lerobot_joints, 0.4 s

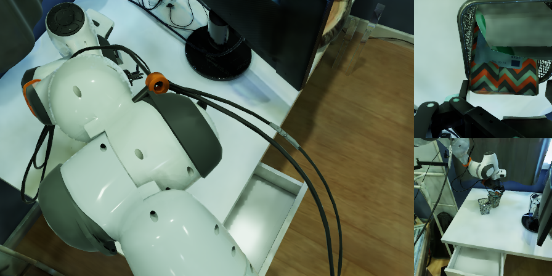R joints 44 51 -13 -87 11 156 8, 662 421 118, 32 12 -94, -36 93 0, 88. Camera 38 96 1051, 44 3 -90, 7 -100 0
{"j1.pos": 44.5, "j2.pos": 50.9, "j3.pos": -13.2, "j4.pos": -87.4, "j5.pos": 10.7, "j6.pos": 156.3, "j7.pos": 7.9, "grip.pos": 100}

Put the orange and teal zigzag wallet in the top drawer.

{"j1.pos": 44.4, "j2.pos": 50.2, "j3.pos": -13.0, "j4.pos": -88.0, "j5.pos": 10.8, "j6.pos": 156.2, "j7.pos": 7.7, "grip.pos": 100}
